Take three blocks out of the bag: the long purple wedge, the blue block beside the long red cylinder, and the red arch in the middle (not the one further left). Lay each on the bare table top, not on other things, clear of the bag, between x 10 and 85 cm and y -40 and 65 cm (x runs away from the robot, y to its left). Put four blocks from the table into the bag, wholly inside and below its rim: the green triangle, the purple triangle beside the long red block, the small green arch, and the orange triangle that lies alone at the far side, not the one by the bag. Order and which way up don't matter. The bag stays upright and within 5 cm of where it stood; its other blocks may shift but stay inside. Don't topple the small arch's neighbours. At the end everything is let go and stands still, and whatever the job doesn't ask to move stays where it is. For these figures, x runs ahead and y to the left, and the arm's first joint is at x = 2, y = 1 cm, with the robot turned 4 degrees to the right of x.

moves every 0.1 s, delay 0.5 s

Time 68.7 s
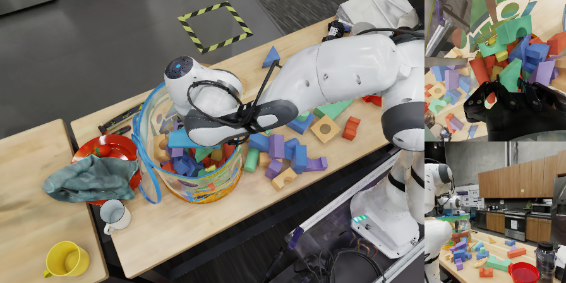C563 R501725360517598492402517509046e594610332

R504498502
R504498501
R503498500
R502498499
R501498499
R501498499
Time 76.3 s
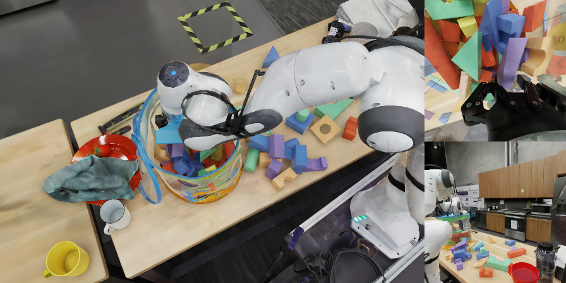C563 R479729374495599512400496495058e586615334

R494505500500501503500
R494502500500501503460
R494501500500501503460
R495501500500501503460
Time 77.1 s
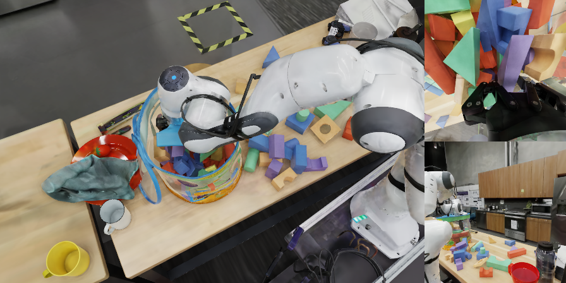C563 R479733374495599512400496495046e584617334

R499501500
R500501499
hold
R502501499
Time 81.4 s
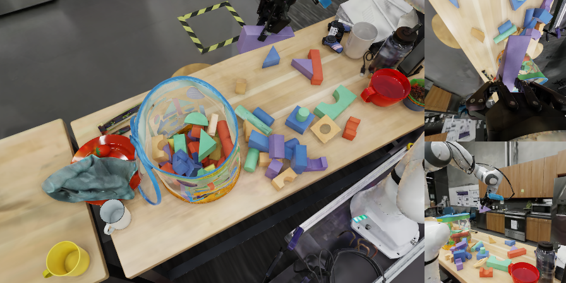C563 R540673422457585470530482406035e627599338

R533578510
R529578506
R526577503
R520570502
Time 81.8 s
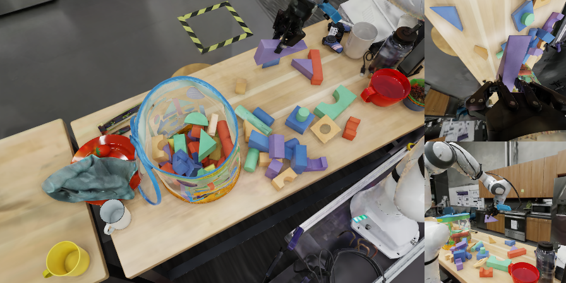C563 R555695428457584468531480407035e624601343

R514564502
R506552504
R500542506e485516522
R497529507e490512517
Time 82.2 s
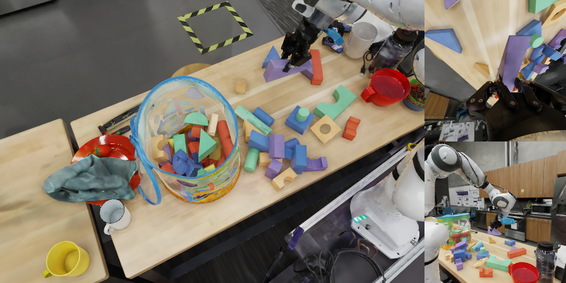C563 R565720429457584468531480407035e619604349

R495519508
R495507509
R495499510502499501490
R495496510
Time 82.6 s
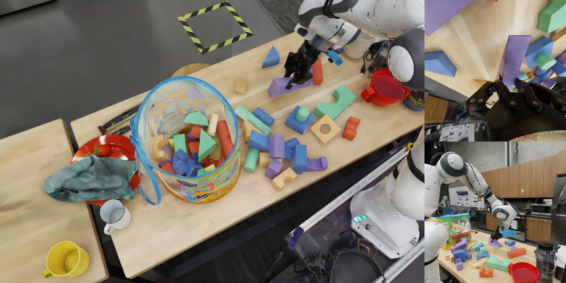C563 R570740427457584468530480407035e613609356

R495495510
R495495510
R495495510
R495496509
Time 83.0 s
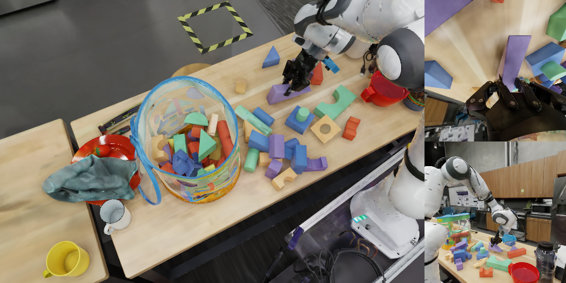C563 R570745427457584467530480407035e611611359

R496497507
R498499504
hold
hold
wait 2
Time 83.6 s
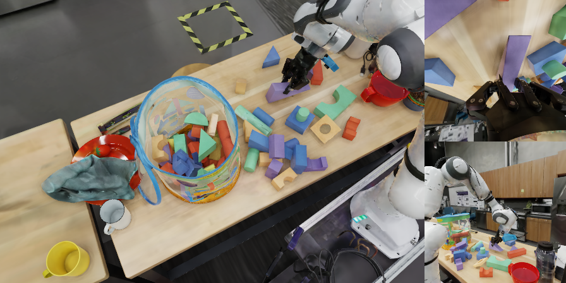C563 R569744429457585469531481407035e611611359

hold
hold
hold
hold
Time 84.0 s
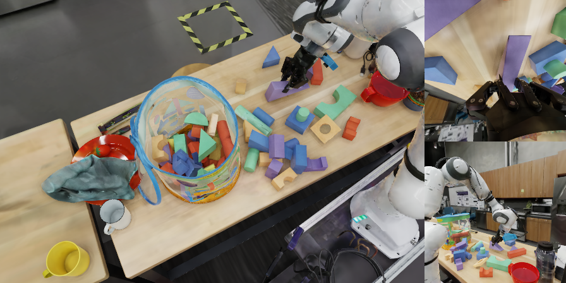C563 R569744429457585469531482407034e610611359

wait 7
R500499499500500501526
R500499500500500500526
R500499500500500500526
R500499500500500500519
R500499499500500500509
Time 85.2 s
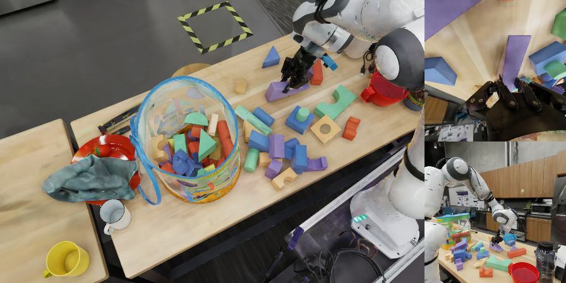C563 R569745429457585469531481407034e610612360

R501500499
R501500499
hold
hold
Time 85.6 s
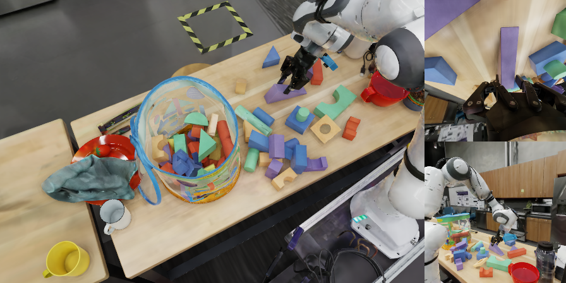C563 R569744429457585469532481407059e610611359

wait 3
R504485502
R507471504
R515447510502506495500
R521429515503512489500
R528421527504521481494
R530420537505528477494
R532440552507533473500
R533460566508535471500
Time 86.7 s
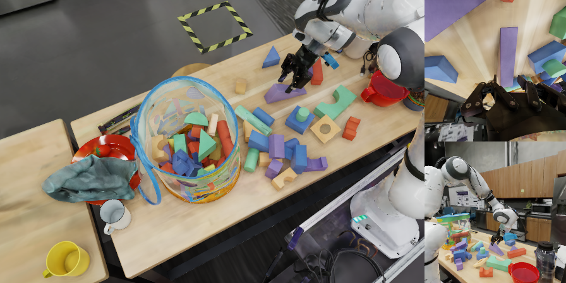C563 R570740431456585469531482407060e613609357

R530494570508533472500
R527520570507530473500
R520550559506526475500
R515571548505522476500
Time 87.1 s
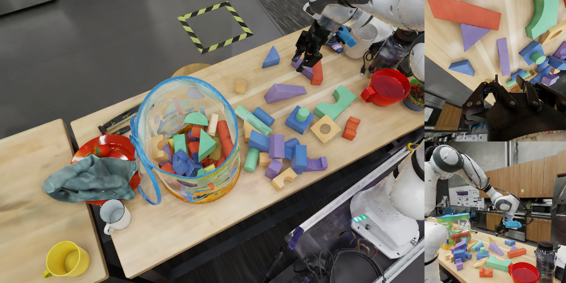C563 R580717441468593482506483402054e621604350

R507578534504515482500
R503577525504509487500e462535537
R499561519504505492500e473529529
R495546515503503496500
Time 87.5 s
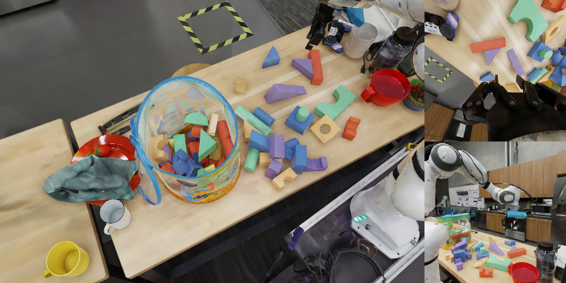C563 R589714457485599495473491404054e618605352

R495526514503503499500
R494512513503502500500
R493504513503502500500
R493502511503501500500
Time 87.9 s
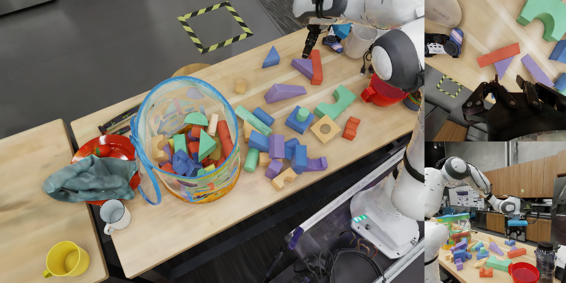C563 R592737463499600497462497407054e608613360

R492502510503501500500
R493503509503501500500
R494504508
R496504506
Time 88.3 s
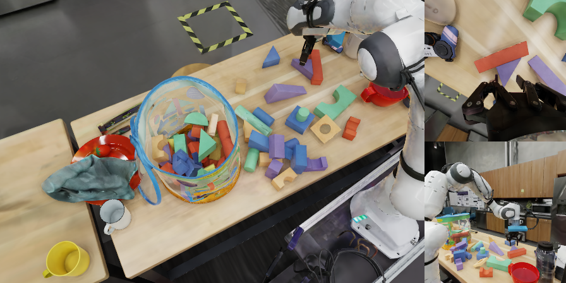C563 R593743464500600497461498408054e605617364

R499504503
R500502502
hold
hold
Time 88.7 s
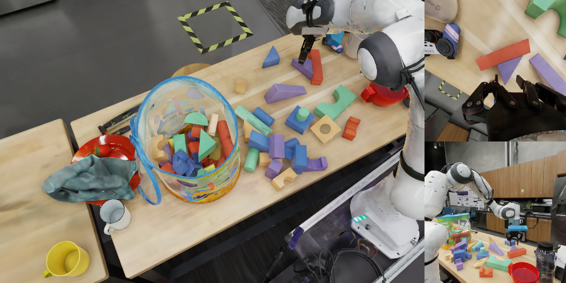C563 R591742465499600499461499408054e605617364

hold
hold
hold
hold
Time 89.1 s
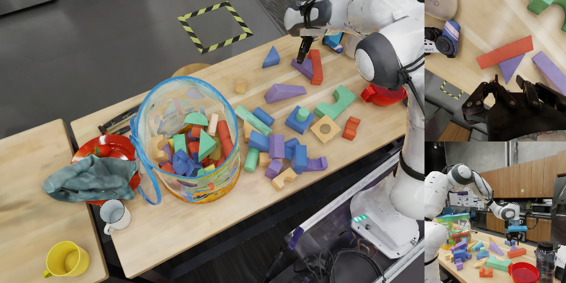C563 R591744466500600500460500408054e604618365

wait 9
R500502498
R500505497
R500508497
R500511496500501500500
R500513497
R501515498
R501514499
R502514500
R502515501
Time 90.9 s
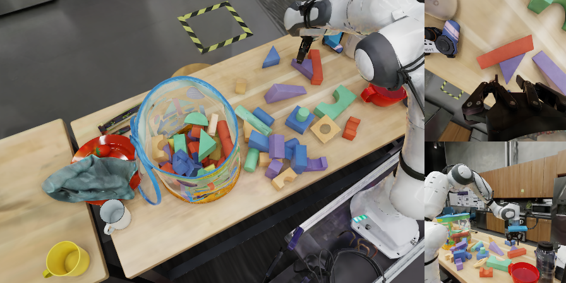C563 R590744466500600500460500408054e604618365

R502515502
R502516502
R503516502
R503517502
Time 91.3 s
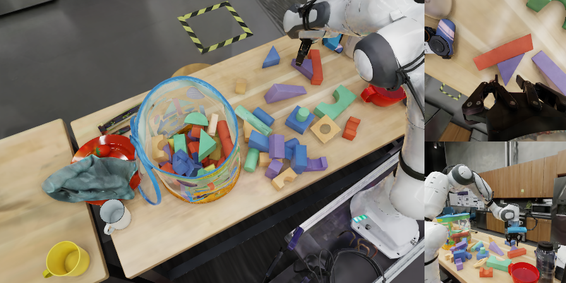C563 R590746465499600499459499409054e604618365

R503517502
R503515502
R502511502
R502508503
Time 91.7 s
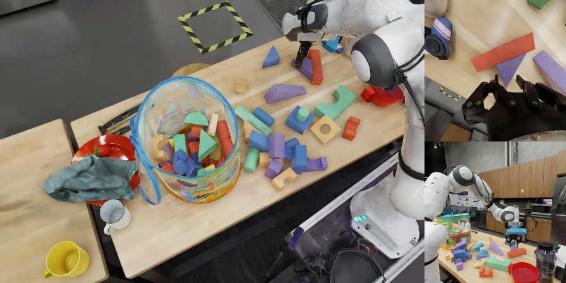C563 R590749465500600499458499409054e603619366

R502506503501499500460
R502506503501499500460
R502506503501499500460
R502505502500498500460
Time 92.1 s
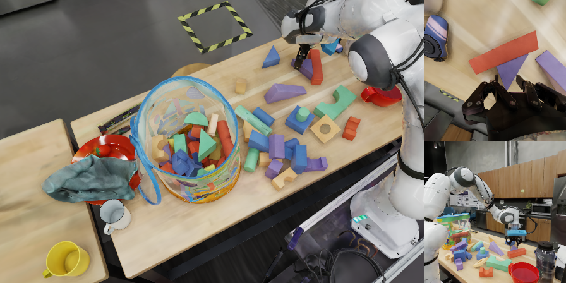C563 R590752465500600499458499409054e602621367

R502504501500498500468
R501503501500499500472
R501502501500499499472
R501502501500500499472
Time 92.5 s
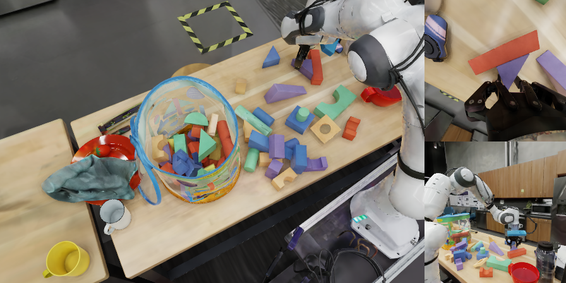C563 R590752465500600500457500409032e602621367

R501502501
R501502501
R501502501
R501502501
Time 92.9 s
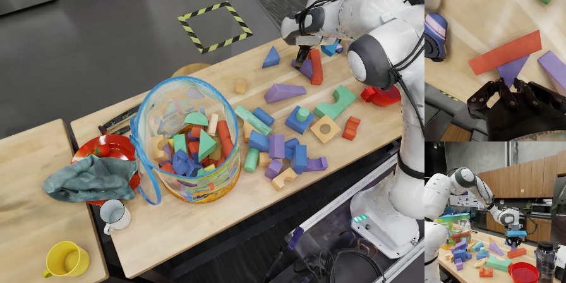C563 R590753465499600500459500409029e602621368

R501502501
R501502501
R501502501
R501502501
R501502501
R501502501
R501502501
R501502501
R501489501
R501477501
R501453500
R501431497500502500490
R498409485499504501490
R496396473498507502490
R492392460497508502490
R490394451497510502490
R486401443497511502490
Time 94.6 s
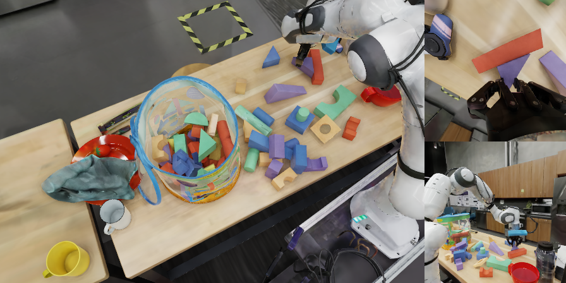C563 R591748468500600502460502409029e604619365

R484407438497511503490
R481413434497512503490
R480417432497512503490
R476422430497513502490
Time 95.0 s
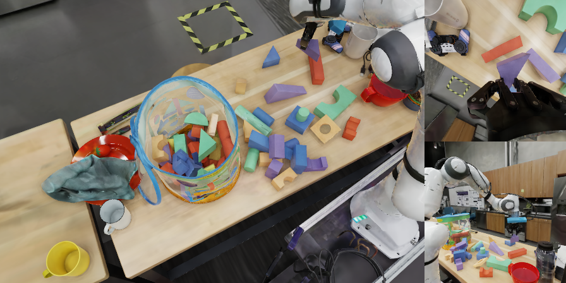C563 R589719465500600503455502411029e612609355

R473425429498513502490
R468431428498513501490
R466435428498514501490
R463442429498514500490
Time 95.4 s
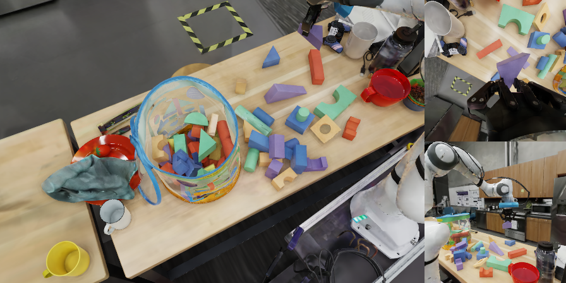C563 R581693452498600502447500415029e625601342

R461446431499515499490
R457453433499515499490
R454458434499515498490
R450467435499515498490
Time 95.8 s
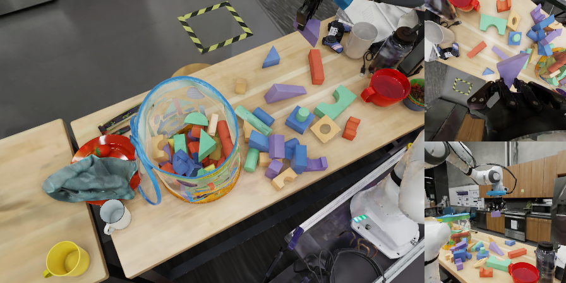C563 R569673434494600501439497421029e637598333

R446473436499515499490
R442484438498515499490
R439491439498515500490
R436503445497515499490
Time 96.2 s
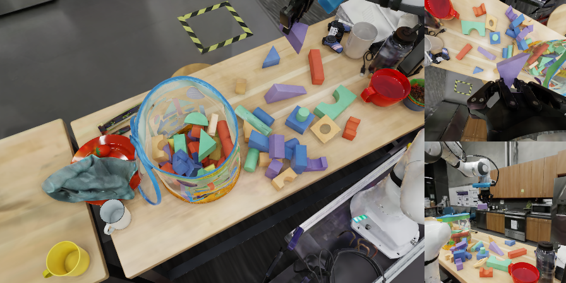C563 R553659414492600501431495428029e641597327

R432511450498515500490
R430523457498515500490
R429531461499515500490
R431542468499514500490
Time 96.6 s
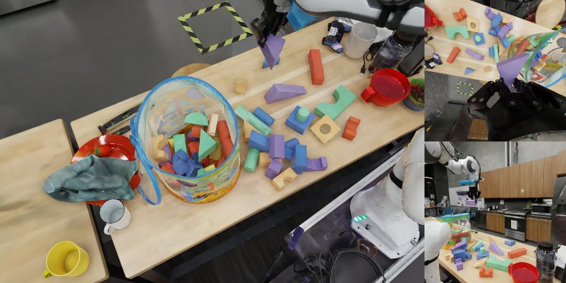C563 R534653395491600503423494436029e638597325

R433548472499514500490
R438556480499513500490
R442561485499512500490
R448567493499511501490
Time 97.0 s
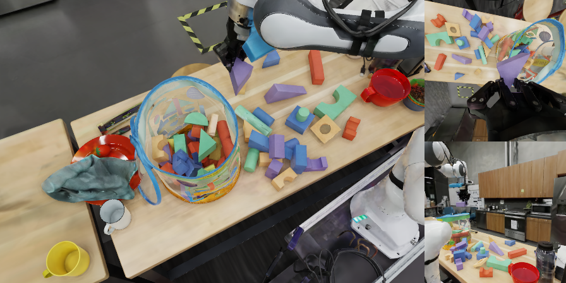C563 R513660379490599502417493445029e628598326

R453571498499510501490
R461573504499508500490
R467574508499507500490
R476568510499505500490
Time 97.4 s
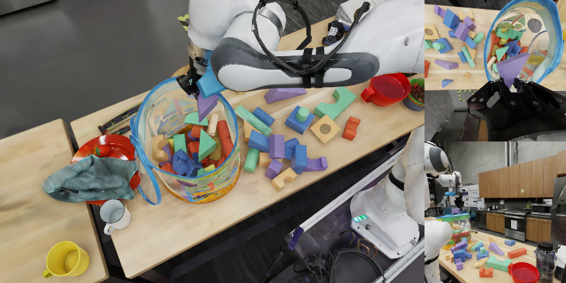C563 R493678370490599503412492453029e613601329

R482562511500505500490e468523516
R490549509500504499490e477518514
R494538506500504499490
R497523505501503499490
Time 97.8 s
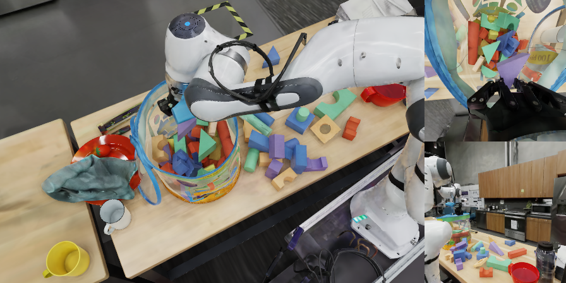C563 R481703371489599503410491457029e599607333

R498513503501503500490
R499502501
R501495501
R502492500
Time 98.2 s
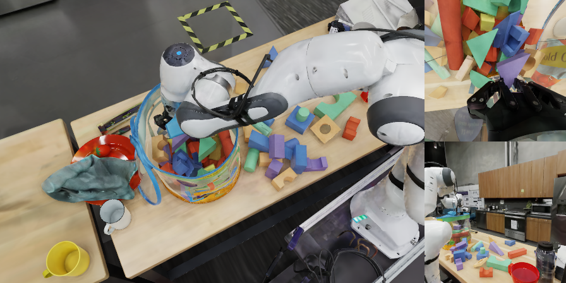C563 R477724373489599502409491459029e589614336

R502491500
R502491500
R502491500502502499490
R503491501
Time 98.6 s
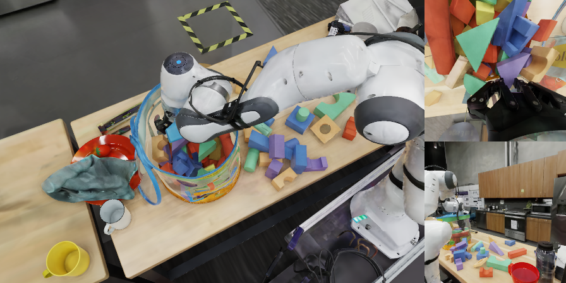C563 R476729373489599502409490459029e586616338

R504493500
R505494500
R506496499
R506498499
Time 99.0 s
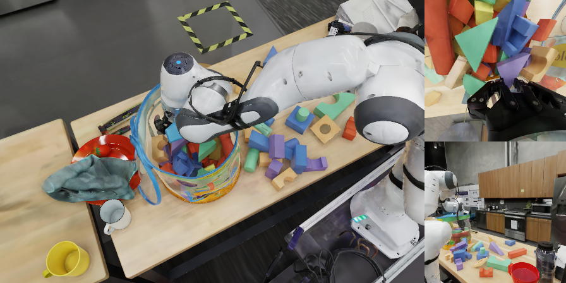C563 R475729373488599502409490460029e586616338

R505500499
R504501499
R503502499
R502501499
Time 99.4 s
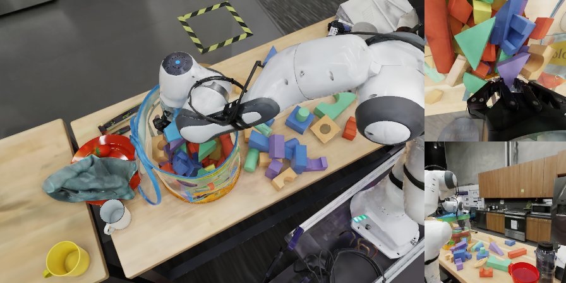C563 R475727374488599504408491461029e587616338

R502501499
hold
hold
hold
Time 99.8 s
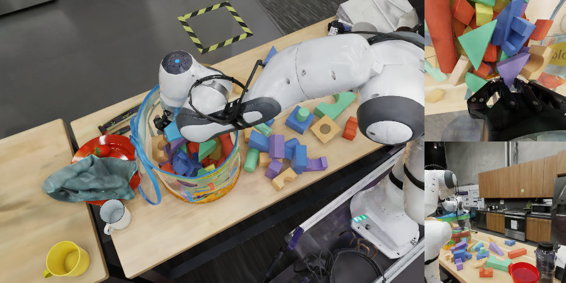C563 R476726373489599503408492461029e587615338

hold
hold
hold
hold
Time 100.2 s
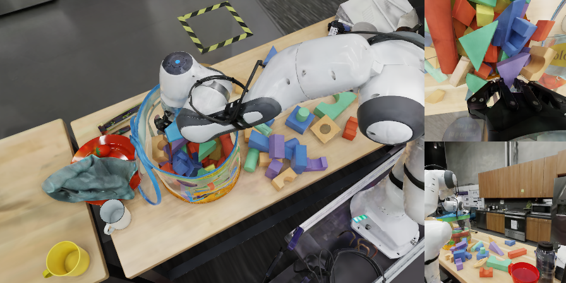C563 R476727373490599503408492461029e587615337

R499501500500500500526
R499501500500500500526
R499500500500500500526
R499500501500500500518
R499500500500500500509
R499500500
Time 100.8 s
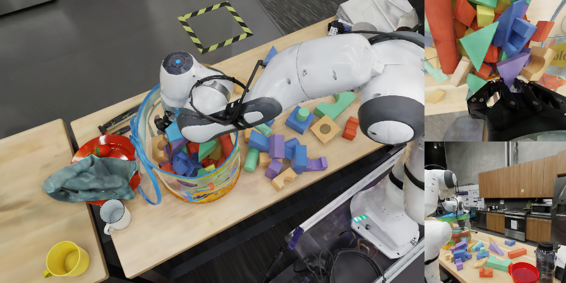C563 R477727373490599503408492461029e588615337

R499500500
R499500500
R499500500
R499500500
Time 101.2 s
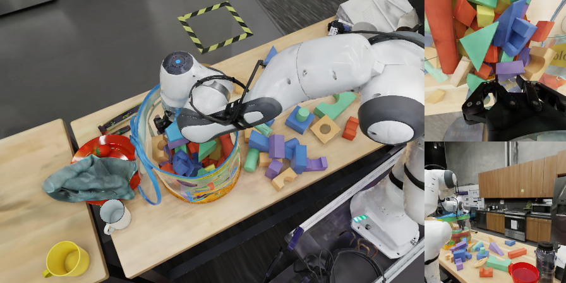C563 R477727373490599503408492461055e588615337

R499500501
R499500500
R499485500
R500470500
R504445497
R510425493
R516411491499502499500
R522405490499504499500
R527406495498507498500
R531409501498509498500
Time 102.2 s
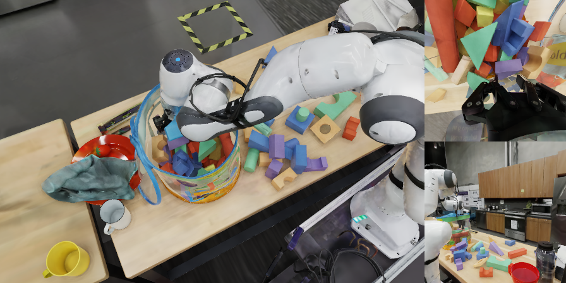C563 R476722373489599504408491461055e590613336

R535420517498511498507
R539430530498512498507
R543454547497513497506
R545473558497513497500
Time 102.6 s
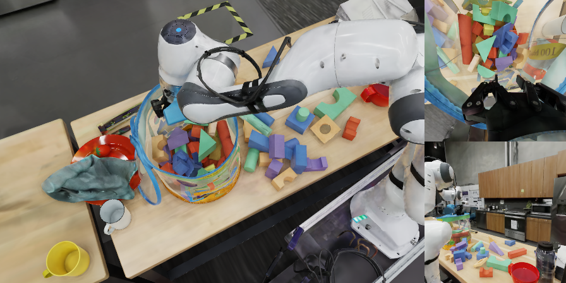C563 R481695372489599504407492463055e600607333

R544500566496514497500
R543519569496514497500
R540537566496513497500
R538549563495512497500
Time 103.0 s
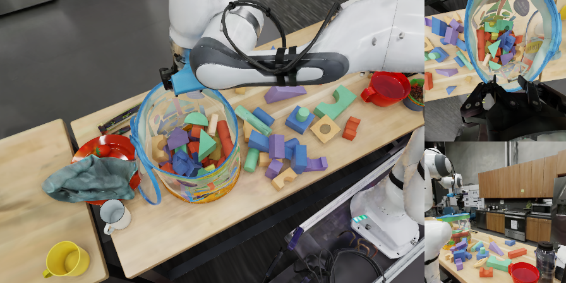C563 R492671379491600505404493474062e609602332

R534559558496511499500
R531565556496510500500
R529570552497509501500
R529573550497509501500
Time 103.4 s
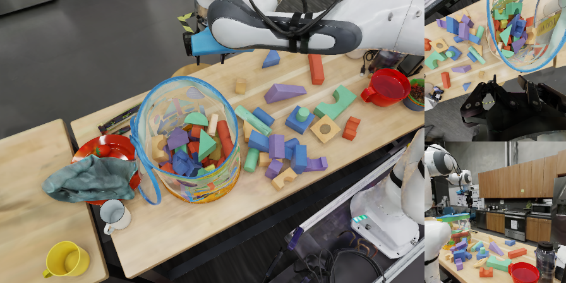C563 R507671401496600505401496490062e612602335

R528576546497508501500
R527578542497507501500
R523577535498504502500
R519575530499502503500
